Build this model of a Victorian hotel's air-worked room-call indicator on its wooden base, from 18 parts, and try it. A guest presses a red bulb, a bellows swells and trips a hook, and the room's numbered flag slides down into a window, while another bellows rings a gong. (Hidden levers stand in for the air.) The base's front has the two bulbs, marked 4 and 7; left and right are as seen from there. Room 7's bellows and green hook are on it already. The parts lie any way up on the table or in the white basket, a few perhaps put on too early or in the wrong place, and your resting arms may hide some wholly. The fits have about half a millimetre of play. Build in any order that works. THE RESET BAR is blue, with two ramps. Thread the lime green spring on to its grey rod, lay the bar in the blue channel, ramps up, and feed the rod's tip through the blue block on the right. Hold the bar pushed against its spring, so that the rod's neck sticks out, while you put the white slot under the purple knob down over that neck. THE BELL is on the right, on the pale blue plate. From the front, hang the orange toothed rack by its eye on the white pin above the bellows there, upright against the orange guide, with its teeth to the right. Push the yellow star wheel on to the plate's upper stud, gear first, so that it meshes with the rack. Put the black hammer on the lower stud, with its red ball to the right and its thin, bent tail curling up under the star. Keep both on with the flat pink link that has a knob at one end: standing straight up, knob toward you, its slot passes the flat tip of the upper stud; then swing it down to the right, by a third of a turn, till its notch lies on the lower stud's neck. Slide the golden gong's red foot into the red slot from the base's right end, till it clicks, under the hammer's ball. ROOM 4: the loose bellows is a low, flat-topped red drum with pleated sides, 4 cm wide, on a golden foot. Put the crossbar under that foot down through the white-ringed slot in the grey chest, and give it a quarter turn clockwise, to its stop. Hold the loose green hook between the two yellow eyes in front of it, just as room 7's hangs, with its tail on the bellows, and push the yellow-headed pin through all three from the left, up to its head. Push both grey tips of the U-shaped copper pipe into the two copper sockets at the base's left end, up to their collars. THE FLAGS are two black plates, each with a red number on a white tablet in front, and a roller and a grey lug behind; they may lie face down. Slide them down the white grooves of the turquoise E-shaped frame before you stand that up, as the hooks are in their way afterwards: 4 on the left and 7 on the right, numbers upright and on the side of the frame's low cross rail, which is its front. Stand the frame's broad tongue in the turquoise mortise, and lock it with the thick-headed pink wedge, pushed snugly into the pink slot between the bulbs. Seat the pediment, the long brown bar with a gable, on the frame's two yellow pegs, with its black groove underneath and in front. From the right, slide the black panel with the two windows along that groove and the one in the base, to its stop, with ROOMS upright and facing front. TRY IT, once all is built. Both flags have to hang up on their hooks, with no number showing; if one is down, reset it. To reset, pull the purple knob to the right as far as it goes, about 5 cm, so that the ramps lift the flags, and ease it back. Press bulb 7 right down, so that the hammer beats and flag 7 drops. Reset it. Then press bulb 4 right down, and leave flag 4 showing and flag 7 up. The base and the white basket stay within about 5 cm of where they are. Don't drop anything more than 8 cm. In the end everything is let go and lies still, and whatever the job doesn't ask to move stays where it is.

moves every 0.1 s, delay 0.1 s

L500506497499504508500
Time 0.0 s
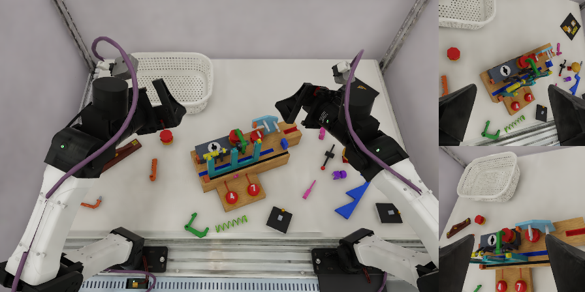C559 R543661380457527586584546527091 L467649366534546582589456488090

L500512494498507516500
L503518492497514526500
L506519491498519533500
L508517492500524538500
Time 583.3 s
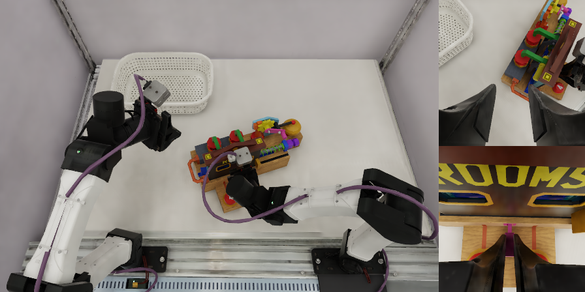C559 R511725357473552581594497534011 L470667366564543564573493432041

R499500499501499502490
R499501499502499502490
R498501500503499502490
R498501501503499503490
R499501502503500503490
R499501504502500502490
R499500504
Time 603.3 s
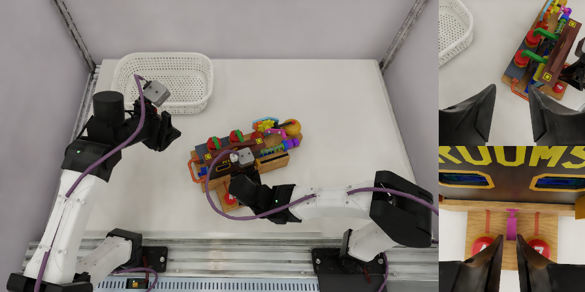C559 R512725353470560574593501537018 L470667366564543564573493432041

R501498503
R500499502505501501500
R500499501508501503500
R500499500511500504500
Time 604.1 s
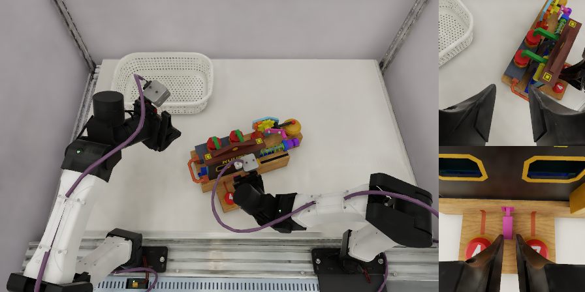C559 R512725353469550581594501535013 L470667366564543564573493432041

R499495503503500500500
R499498501
hold
R500499500501499499495
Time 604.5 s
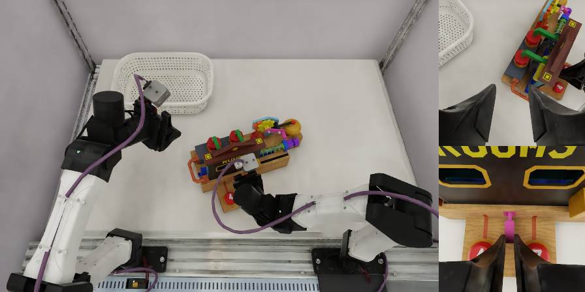C559 R512724354469548582594501535012 L470667366564543564573493432041

R500500500501500500495
R500500500501500500494
R500500500501500500504
hold
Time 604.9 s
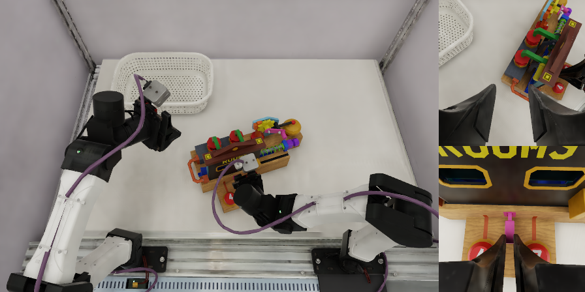C559 R512724354469547582594501535011 L470667366564543564573493432041

hold
hold
hold
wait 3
R499495505501502502500
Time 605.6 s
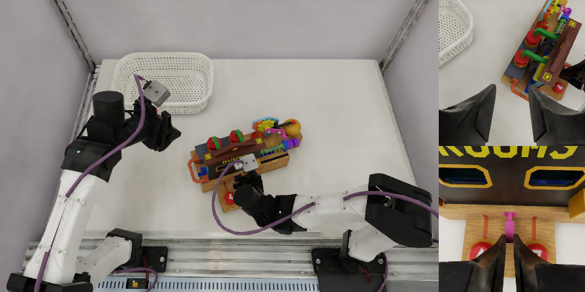C559 R512724354469547583594500535011 L470667366564543564573493432041

R497489511503504504500
R496484514503505506500
R494479518504506508500
R493478518503506508500
R492477520503507508500
R491477521502507508500
R491476522501507507500
R491475523501507508500
R490474524502507509500
R490475522503506510500
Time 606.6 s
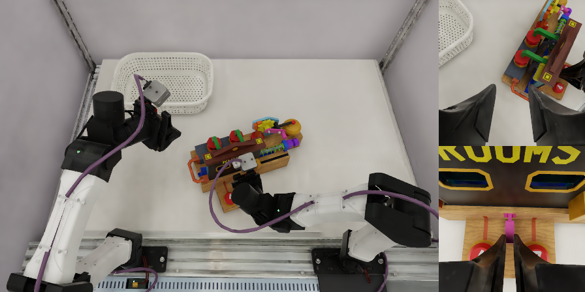C559 R512724354470548582594499535011 L470667366564543564573493432041

R490476520504506510500
R490476520504506510500
R491477519505506510500
R491476520504506510500
R492476521504506510500
R492476521504506510500
R491476521504506510500
R492476521504506510500
R492476521504506510500
R492476521504506510500
R492476521504506510500
R492476521504506510500
R492477521504506510500
R492477521504506510500
R492476521504506510500
R490475522503507510500
R489474523503508510500
R489473524502508510500
R489473524501507510500
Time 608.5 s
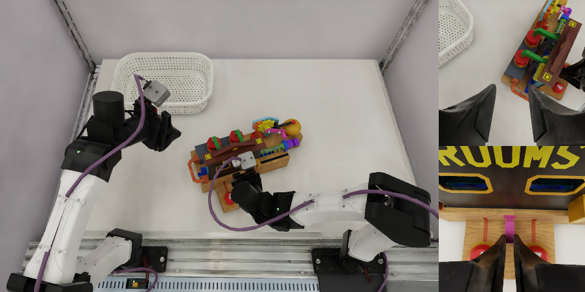C559 R512724355471549582594499534011 L470667366564543564573493432041

R489473524501507510500
R489473523501507511500
R489474521502506511500
R489474520503506511500
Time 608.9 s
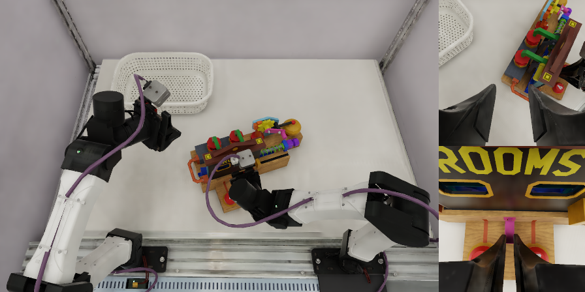C559 R511723355471551581594498534011 L470667366564543564573493432041

R489474520504506512500
R489475519505507512500
R489475519506507512500
R489476519506507512500
R490475520506507512500
R491475521505507512500
R491475521505507512500
R491475521505507512500
R491475521505507512500
R491475521505507512500
R490475521505507512500
R491475521505507512500
R491475521505507512500
R490475521505507512500
R492482515504505509500
R494489509502503506500
R496495505501501503517
R498501501500500500517
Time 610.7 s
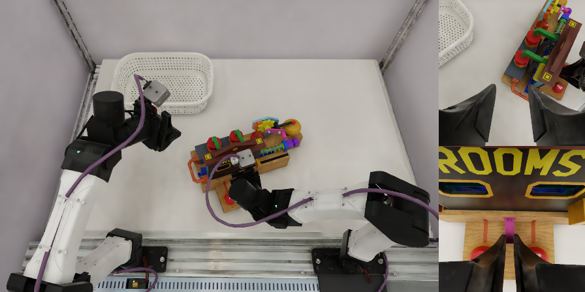C559 R511723355471550581594498534014 L470667366564543564573493432041

R498501501500500500514
R499504499
R499504500
R498503500
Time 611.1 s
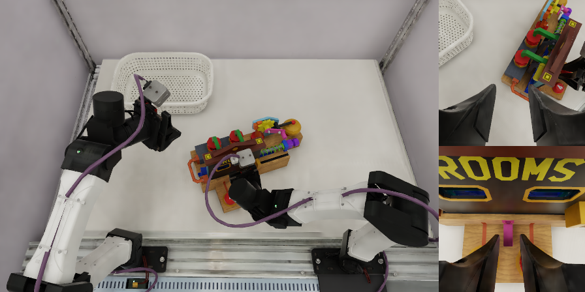C559 R512723356473549583594497533027 L470667366564543564573493432041

R498503499
R498503499
R498503499
R498502499
R498502499
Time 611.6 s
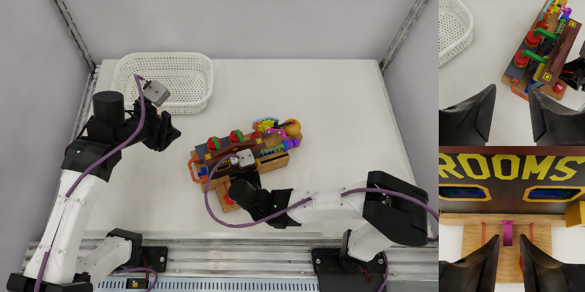C559 R512723356473549583594497533027 L470667366564543564573493432041

R498501499
R497501498
R498500498
hold
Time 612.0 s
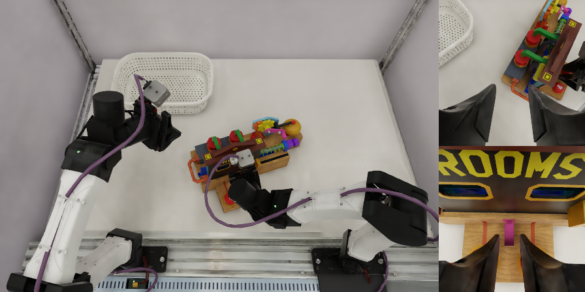C559 R511724356472550582594498534027 L470667366564543564573493432041

hold
hold
hold
R499498501
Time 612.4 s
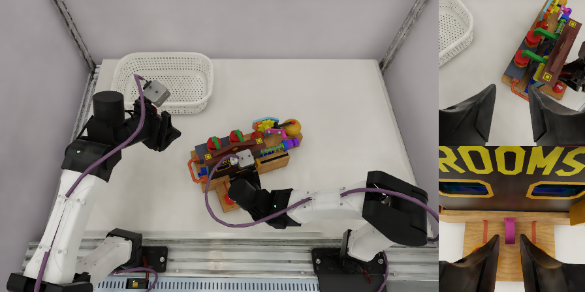C559 R511724355472551581594498534027 L470667366564543564573493432041

R499498501
R499498501
R498498501
R498498501
R498498501
R499498501
R499498501
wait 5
R505498494500501499500
R510497488499502498500
R516492479499503497500
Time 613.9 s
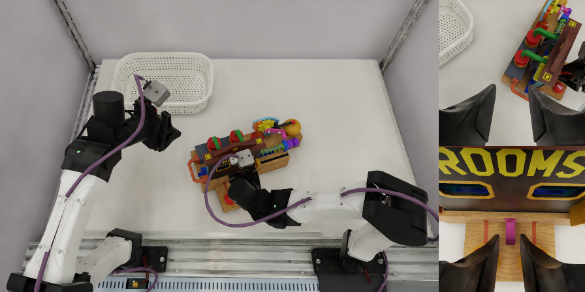C559 R512724355472552581594498534027 L470667366564543564573493432041

R521485473500503497500
R523479463494505502500
R525479457488507506500
R529483468479516510489
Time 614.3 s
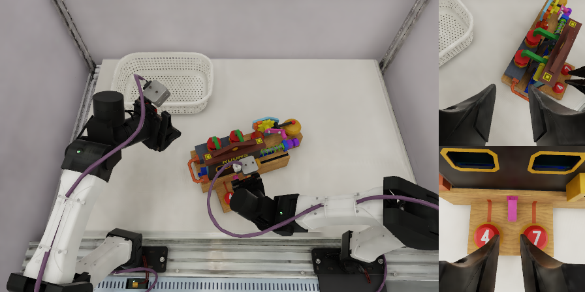C559 R514719344471555578594502534027 L470667366564543564573493432041

R531488481472523514489
R534496492466529514484
R537503496462531514492
R533505495461532515491
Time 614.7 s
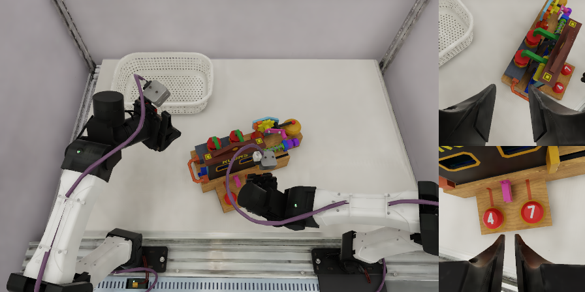C559 R520713343478570568597524508008 L470667366564543564573493432041

R527504493461532517500
R514502498463531519493
R505500503465530522500
R494508514471525520500
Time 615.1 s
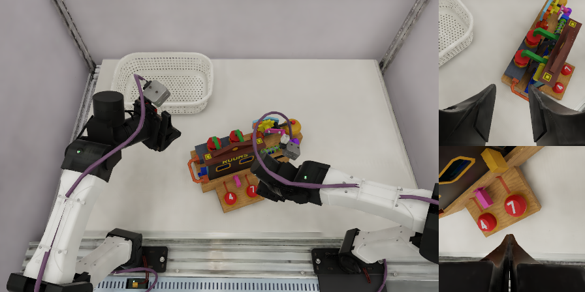C559 R526712347482585549586538466000 L470667366564543564573493432041

R486520522476521518500
R489533513482513510500
R492536505488507506500
R495523498493503504500
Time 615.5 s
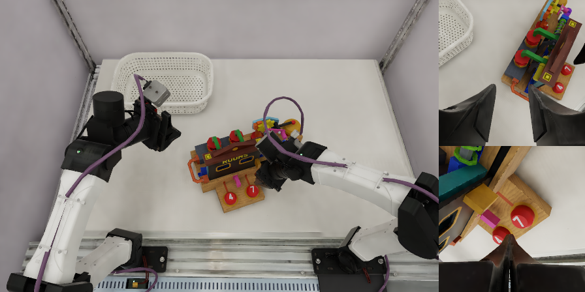C559 R524719353480591536573539444000 L470667366564543564573493432041

R500517495495501502500
R504515493496501500500
R506514493496501499500
R507515492496501499500
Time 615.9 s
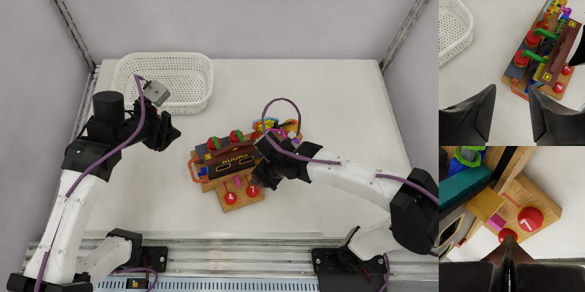C559 R522720354477590536571541443000 L470667366564543564573493432041

R508515492496501498500
R507513493496501498500
R504507496
R502503499
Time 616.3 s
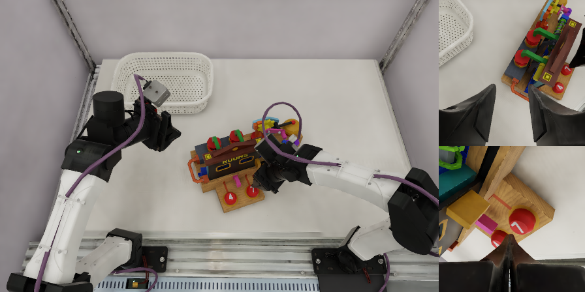C559 R524723352478592533571538442000 L470667366564543564573493432041

R501502499
R501502499
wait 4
R499505499501499500500
R498510499
R501515495500499499500
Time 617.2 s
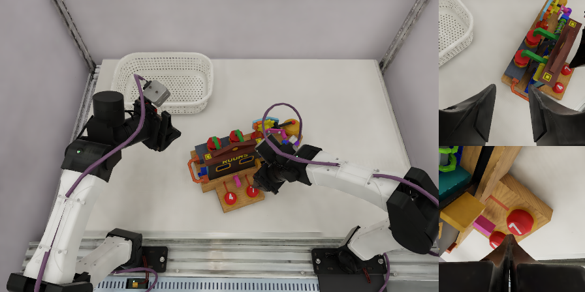C559 R525725352478592532571537441000 L470667366564543564573493432041

R504515493499499497500
R506513493498499497500
R507512492497499496500
R510516489496498494500
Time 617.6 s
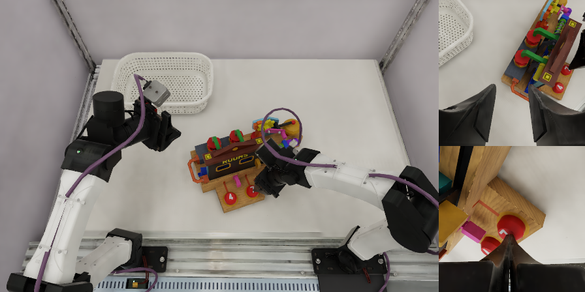C559 R525728351479593531572536440000 L470667366564543564573493432041

R513519486495498493500
R516523484494498491500
R519526482493498490500
R521528479492498489500
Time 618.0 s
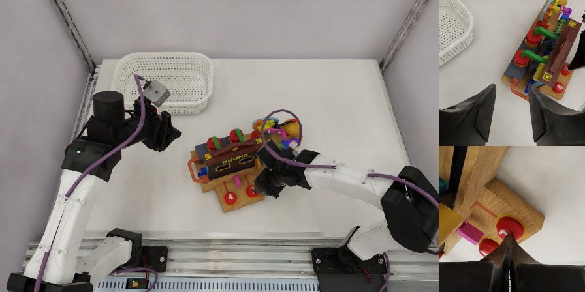C559 R525730350479593531572536440000 L470667366564543564573493432041

R523529477491498488500
R527530474490498486500
R531532470488497484500
R532533469488497484500
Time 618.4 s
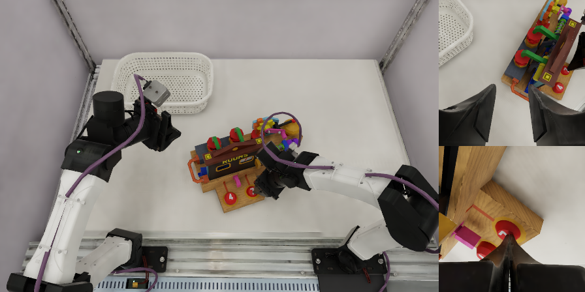C559 R526731350479593531571536440000 L470667366564543564573493432041

R533534468487497483500
R533534468487497483500
R533534468487497483500
R533534468487497483500
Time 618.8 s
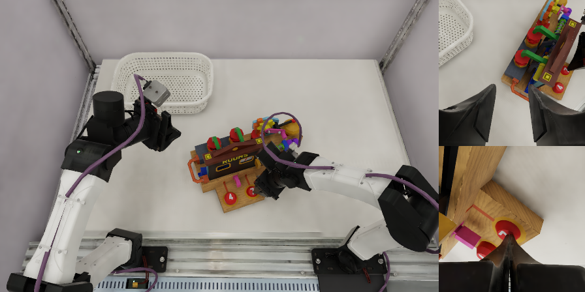C559 R526731350479592532571537440000 L470667366564543564573493432041

R533534468487497483500
R533534468487497483500
R533534468487497483500
R533534468487497483500
R533534468487497483500
R533534468487497483500
R533534468487497483500
R531529471488497484506
R530523474489498485500
R528518477490498486500
R525512480491498488500
R521503484492498490500
R516494488494497492500
R510483494496498495500
R504473502500498498500
R504468501498499498500
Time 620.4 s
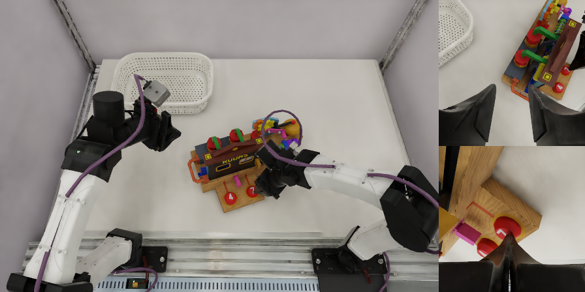C559 R526728350480593529572535439000 L470667366564543564573493432041

R505466499496501497500
R515467495493508500500
R525469491491516503500
R544483484493526507514
